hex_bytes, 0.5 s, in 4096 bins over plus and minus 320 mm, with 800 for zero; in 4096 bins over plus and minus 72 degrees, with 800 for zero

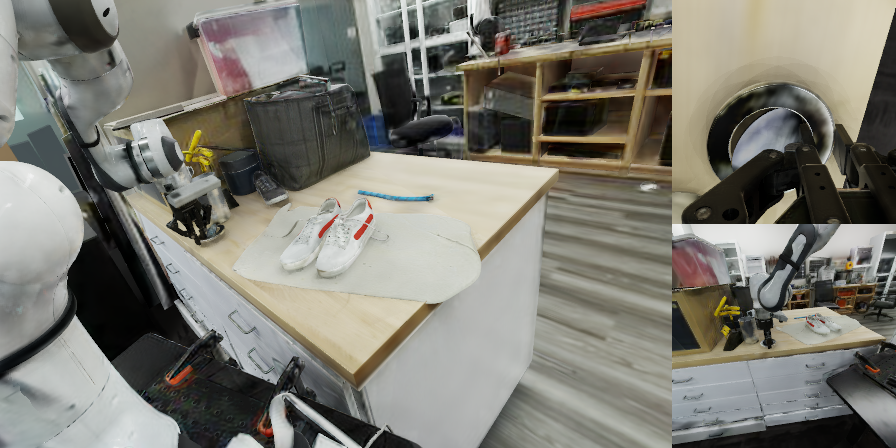R -496 413 855, 1 100 0, -63 1 -78, 19. Camera 431, -10 46 88, 98 21 0

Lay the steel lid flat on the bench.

7FB8008057F97FF8029C2
